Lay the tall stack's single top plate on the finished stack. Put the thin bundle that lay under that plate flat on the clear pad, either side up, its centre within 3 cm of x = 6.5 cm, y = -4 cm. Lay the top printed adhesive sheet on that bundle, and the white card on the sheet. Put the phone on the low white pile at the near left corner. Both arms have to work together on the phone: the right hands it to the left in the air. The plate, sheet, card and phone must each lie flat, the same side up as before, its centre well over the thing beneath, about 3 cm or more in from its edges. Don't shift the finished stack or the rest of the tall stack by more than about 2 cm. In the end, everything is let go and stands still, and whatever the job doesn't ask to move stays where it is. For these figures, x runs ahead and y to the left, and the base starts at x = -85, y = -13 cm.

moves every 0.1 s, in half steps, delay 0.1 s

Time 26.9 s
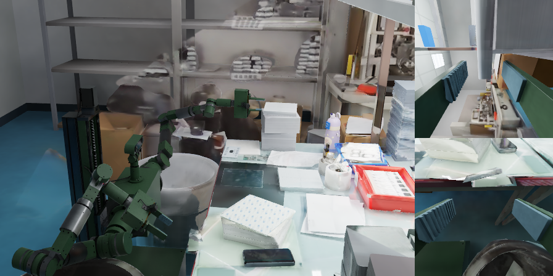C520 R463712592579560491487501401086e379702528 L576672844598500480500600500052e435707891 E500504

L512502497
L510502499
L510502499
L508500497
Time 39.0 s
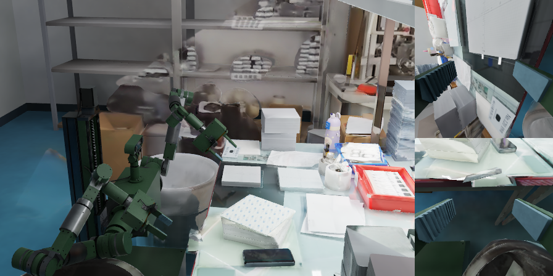C520 R463712592579560490487501401086e379702528 L525701745566574487426567504087e462658835 E500504

L528530617486510566500e603608600
L520540629482516569500e589620598
L512544632478520565500e568624592
L503544625475522555500e548618581
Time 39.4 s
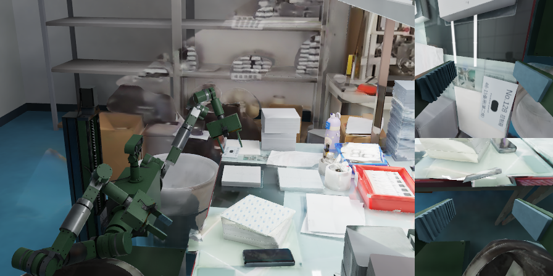C520 R463712592579560490487501401086e379702528 L529708771523593473404526509087e479680854 E500504

L497540609475520545500e530604567
L494532585480516533500e516580548
L496520551486510520500e507548527
L498508520495504507500e501518512
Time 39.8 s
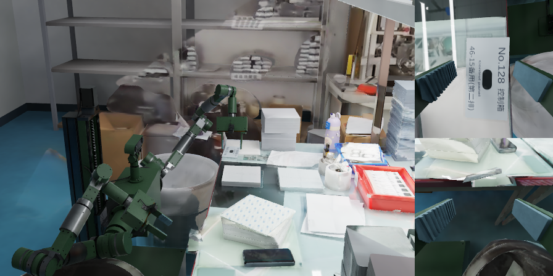C520 R463712592579560490487501401086e379702528 L528714789495591458402503519087e485696865 E500504

L498502504
hold
hold
hold
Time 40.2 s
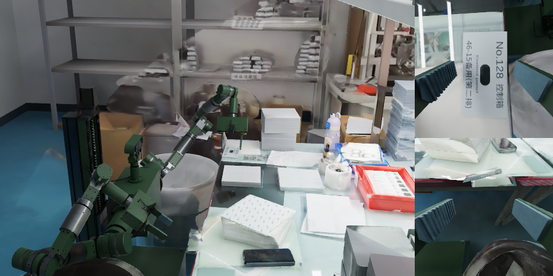C520 R463712592579560490487501401086e379701529 L528714790495590458402503519087e485698866 E500504

R502496500498500500500e502494502
R510482497492498503500e509476509
R520466496483496508500e518454518
R532452498477494513500e532430528
R546444500472490518500e549416536
